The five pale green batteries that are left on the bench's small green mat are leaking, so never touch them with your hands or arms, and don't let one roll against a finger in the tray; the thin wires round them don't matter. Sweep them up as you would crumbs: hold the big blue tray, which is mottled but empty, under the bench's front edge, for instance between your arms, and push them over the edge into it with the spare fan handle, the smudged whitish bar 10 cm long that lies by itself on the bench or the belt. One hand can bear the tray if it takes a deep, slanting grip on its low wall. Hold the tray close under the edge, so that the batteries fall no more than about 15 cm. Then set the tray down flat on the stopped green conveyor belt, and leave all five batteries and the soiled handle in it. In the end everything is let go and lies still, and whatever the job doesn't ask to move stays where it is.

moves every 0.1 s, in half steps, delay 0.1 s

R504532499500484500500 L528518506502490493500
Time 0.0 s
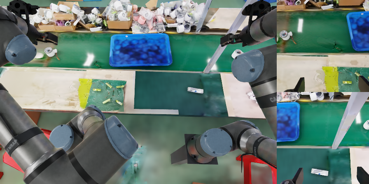C561 R598626382502587549600499496087 L391625387500587549600502498088

R509564497499470499500 L555536514502480487500
R516616493499444499491 L600564524503464477491
R521658491497424497491 L635588532504450469491
R524690488496410498485 L660604538505442462485
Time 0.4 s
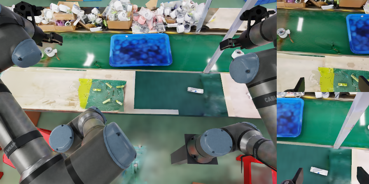C561 R599633382497588548600499508087 L397628389500587549600497506088

R529710487496400498485 L677616541507436458485
R530718485496396498482 L686622542505432456484
R530722482496394498488 L691624542505430453489
R530724482497392497484 L693626540505430453486
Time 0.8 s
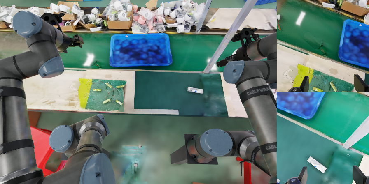C561 R602657381480589541589499546074 L417642394501586551593480530074

R530726482497392500488 L694626542505430453489
R530726482497392500484 L694626542507430455486
R532726481497394500489 L694626542507430455489
R527704482497404500487 L696626541507430455485
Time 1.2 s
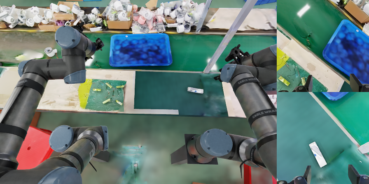C561 R606684379466590526559499581062 L440657399502584554575463555063

R526682484497414500491 L696626541507430455488
R517628486497440500493 L694626539505430453486
R512582492499460501500 L694628539505430453488
R506544494500478500500 L688628545507432455486
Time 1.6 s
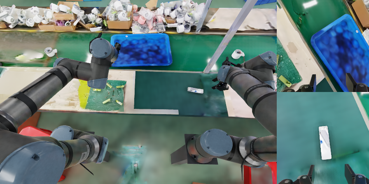C561 R609706377459591511527500596052 L463672405502583556548450572052

R504522499500490500500 L681632549507434458489
R503510500 L660640561505442462489
R501504501 L640648569505448468492
L604654581504462475494
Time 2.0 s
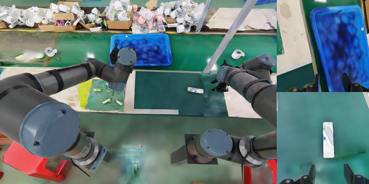C561 R609710377458591508520501598051 L484688411500581558517442580040

L575660588505472482500
L547650588503482489500
L527638584502490493500
L514600561502494496500
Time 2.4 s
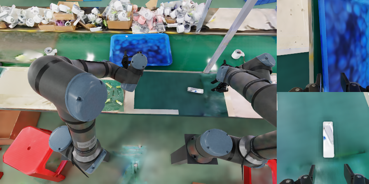C561 R609710377458591508520501598051 L495706421500580560501440580036

L506566541
L504538524
L501518513
L501508507
